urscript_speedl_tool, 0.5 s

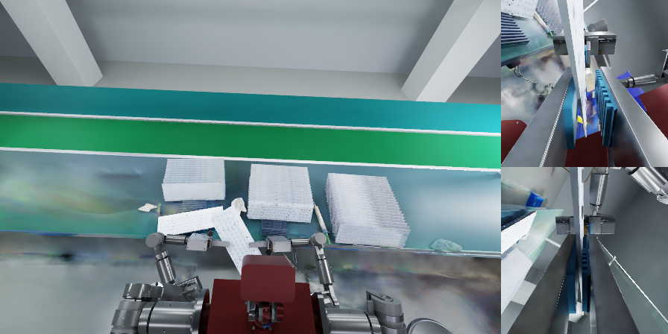R 36 979 390, -100 -6 -7, 9 -84 -54, 3. L -81 963 387, 99 12 -1, 9 -82 -56, 12. Camera 1178, 2 75 66, 100 -3 0

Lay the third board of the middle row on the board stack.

speedl(in_tool([-0.001, 0.005, -0.001, -0.01, 0.00, 0.00]), a=5) # right
rq_move(175) # right
speedl(in_tool([0.000, 0.001, 0.000, 0.00, 0.00, 0.00]), a=5) # left
rq_move(255) # left
